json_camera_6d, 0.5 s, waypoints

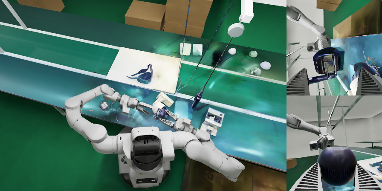R 147 149 1242, -87 -46 19, 48 -69 55, 78. L 52 116 1255, 92 37 10, -26 41 87, 118. Camera 1368, -1 -49 -87
{"right": {"position": [0.147, 0.149, 1.242], "rotation": [0.123, -0.565, -0.816, 0.481, -0.685, 0.547], "gripper": 0.078}, "left": {"position": [0.052, 0.116, 1.255], "rotation": [-0.282, 0.831, -0.479, -0.261, 0.414, 0.872], "gripper": 0.118}}

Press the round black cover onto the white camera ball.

{"right": {"position": [0.174, 0.157, 1.257], "rotation": [0.245, -0.883, -0.400, 0.576, -0.199, 0.793], "gripper": 0.070}, "left": {"position": [0.062, 0.119, 1.284], "rotation": [0.051, 0.881, -0.471, -0.404, 0.449, 0.797], "gripper": 0.120}}
